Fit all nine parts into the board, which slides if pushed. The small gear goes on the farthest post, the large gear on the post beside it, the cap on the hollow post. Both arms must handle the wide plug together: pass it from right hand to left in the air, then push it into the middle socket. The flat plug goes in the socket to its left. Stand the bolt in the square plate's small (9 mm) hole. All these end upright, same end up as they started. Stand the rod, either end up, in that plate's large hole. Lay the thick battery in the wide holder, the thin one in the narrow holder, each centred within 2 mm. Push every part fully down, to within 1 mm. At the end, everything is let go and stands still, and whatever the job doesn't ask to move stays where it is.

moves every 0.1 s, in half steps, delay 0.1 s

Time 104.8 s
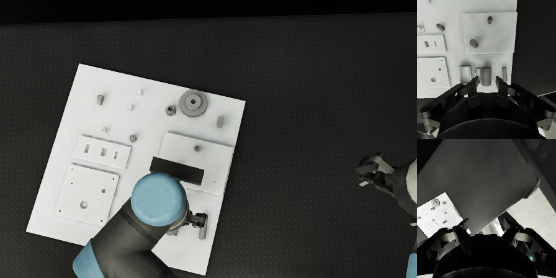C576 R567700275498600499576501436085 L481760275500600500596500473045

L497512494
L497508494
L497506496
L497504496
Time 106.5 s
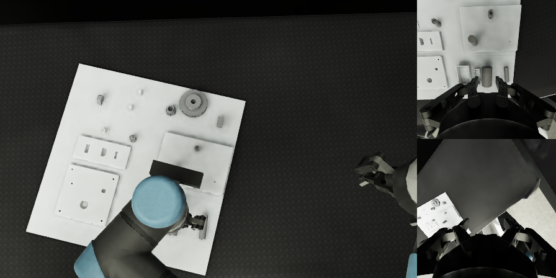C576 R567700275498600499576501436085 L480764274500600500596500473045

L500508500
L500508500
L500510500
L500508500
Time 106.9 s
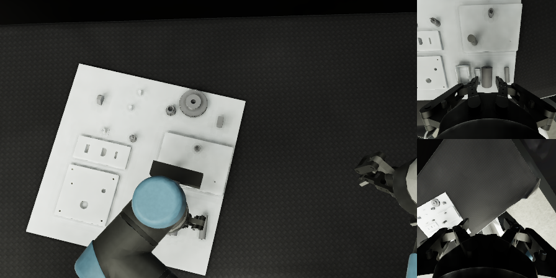C576 R567700275498600499576501436085 L480765274500600500596500473045

L500508500
L500508500
L500508500
L500508500
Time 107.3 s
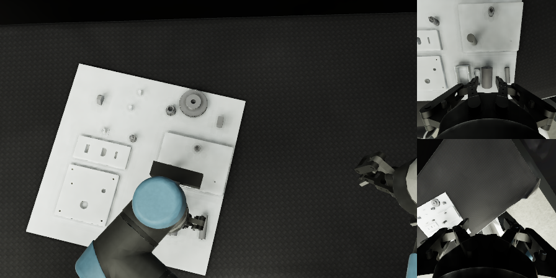C576 R567700275498600499576501436085 L480765274500600500596500473045

L500508500
L500510500
L500508502
L500508502
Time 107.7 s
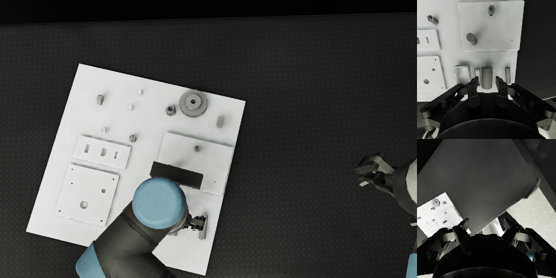C576 R567700275498600499576501436085 L480766274500600500596500473045

L500508502
L500508500
L500508500
L500508500
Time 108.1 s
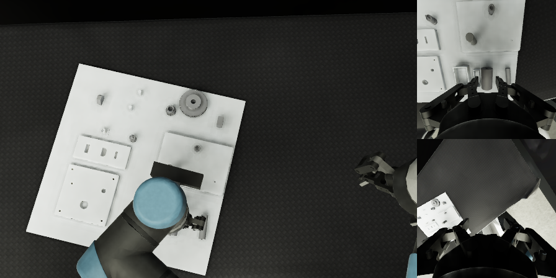C576 R567700275498600499576501436085 L480767274500600500596500473045

L500510500
L500508500
L500508500
L500508500
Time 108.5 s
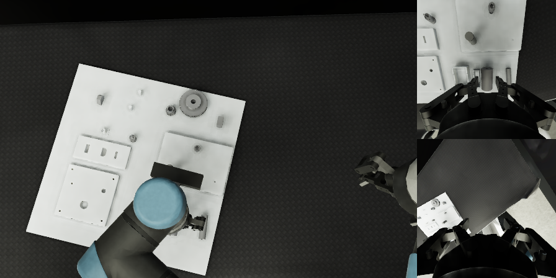C576 R567700275498600499576501436085 L480768274500600500596500473045

L500506500
L500506500
hold
hold
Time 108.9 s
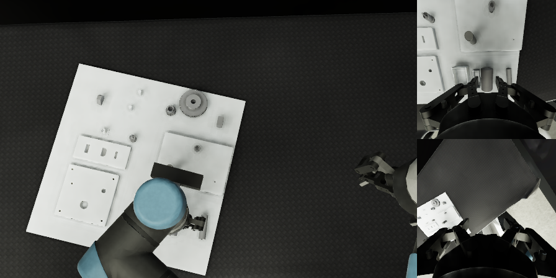C576 R567700275498600499576501436085 L480769274500600500596500473045

hold
hold
hold
L500500500500500500460
L500500500500500500460
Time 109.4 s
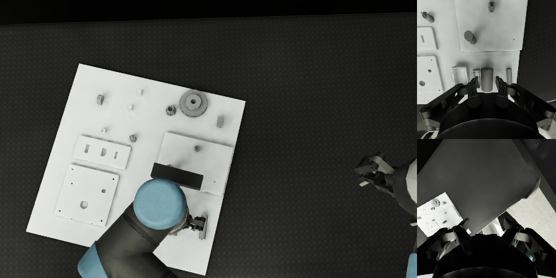C576 R567700275498600499576501436085 L480769274500600500596500473045

L500500500500500500460
hold
L500500500500500500469
L500494500500500500470
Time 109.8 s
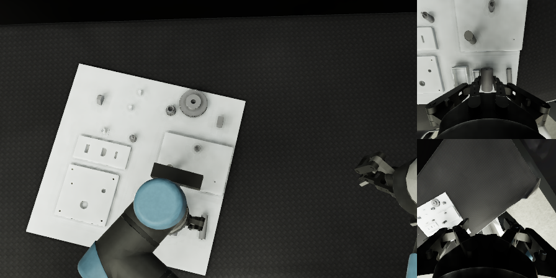C576 R567700275498600499576501436085 L480769274500600500596500473030

L500494500500500500470
L500494500500500500470
L500494500
L500496502
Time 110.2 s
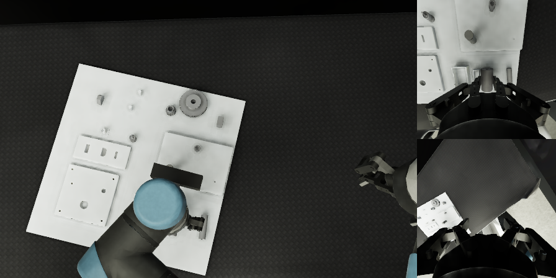C576 R567700275498600499576501436085 L480769274500600500596500473030

L500496502
L500496502
hold
hold
hold
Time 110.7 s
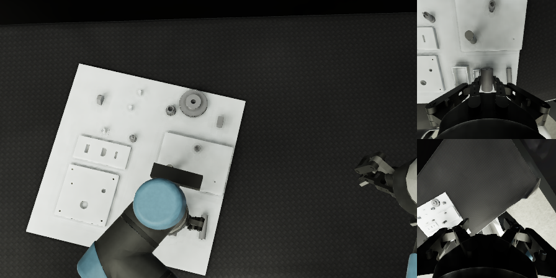C576 R567700275498600499576501436085 L480769274500600500596500473030

hold
L500482500
L500466500
L500448500
L500438500
L486450504
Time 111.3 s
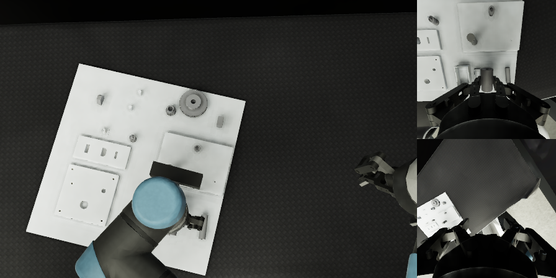C576 R567700275498600499576501436085 L480765274500600500596500473030

L473466506
L432486519500498500490
L397500529500496500490
L396506531
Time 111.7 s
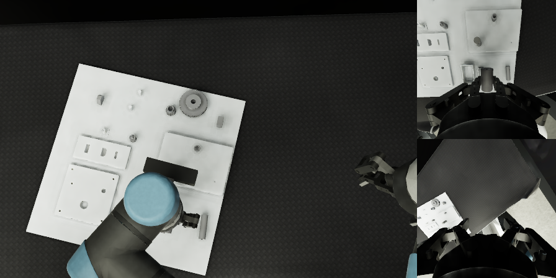C576 R567700275498600499576501436085 L478760275500600500596500473030

L403508528
L432508517
L457508509
L476506504
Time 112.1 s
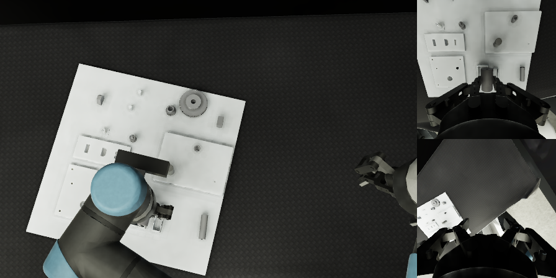C576 R567700275498600499576501436085 L466760279500600500597500475030

L488506502
L494504499
L496504499
L498504498
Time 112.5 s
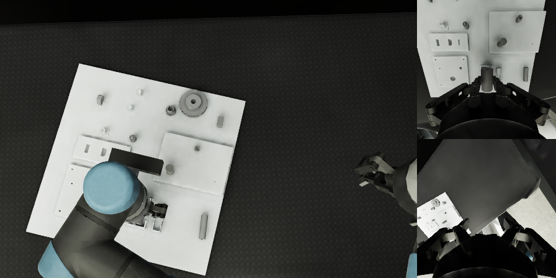C576 R567700275498600499576501436085 L463761279500600500597500475030

hold
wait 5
L502504500500498500490
L502508500
L502510500
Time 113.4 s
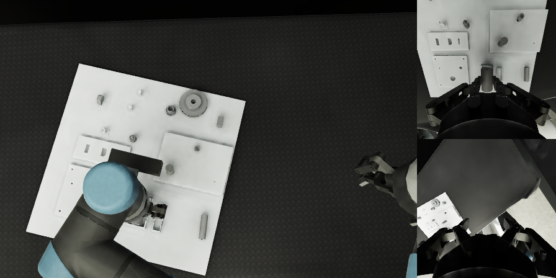C576 R567700275498600499576501436085 L463761279500600500597500475030

L500510500
L500510500
L500508502
L500508502
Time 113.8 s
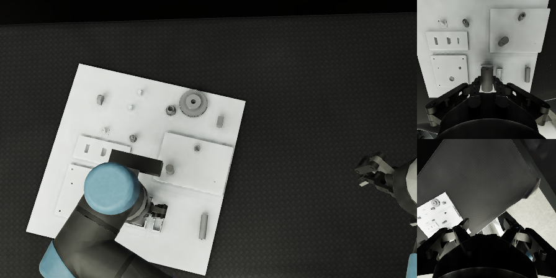C576 R567700275498600499576501436085 L463762279500600500597500476030

L500506502
L500506500
L500504500
L500504500
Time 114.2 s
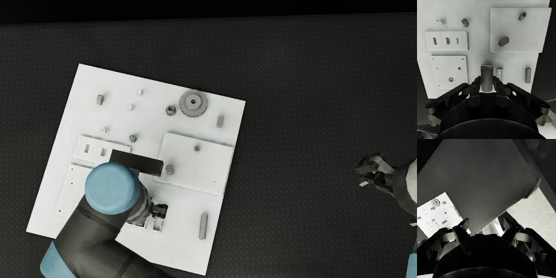C576 R567700275498600499576501436085 L463763279500600500597500476030

hold
L500504500
hold
L500504500
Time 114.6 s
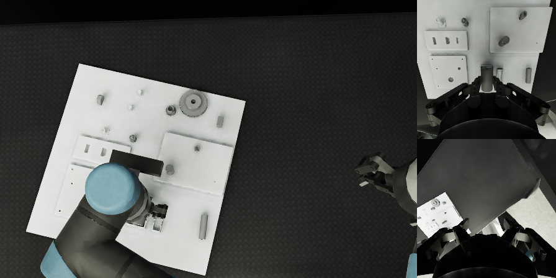C576 R567700275498600499576501436085 L463764279500600500597500476030

L500504500
L500506500
L500508500
L500508500
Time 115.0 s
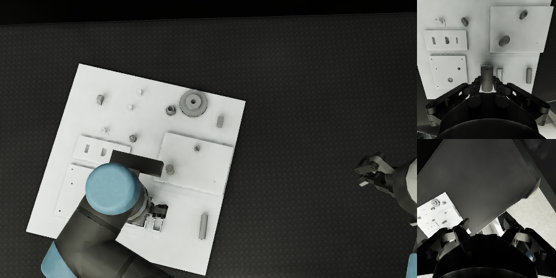C576 R567700275498600499576501436085 L463764279500600500597500476030

L500508500
L500508500
L500508500
L500506500
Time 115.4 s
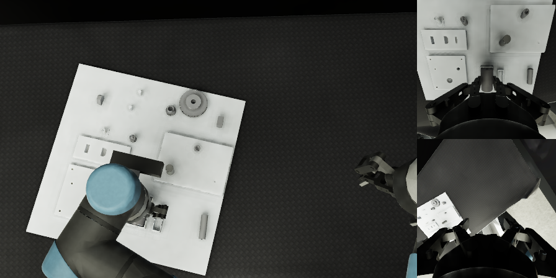C576 R567700275498600499576501436085 L463765279500600500597500476030

L500506500
L500506500
L500506500
L500506500
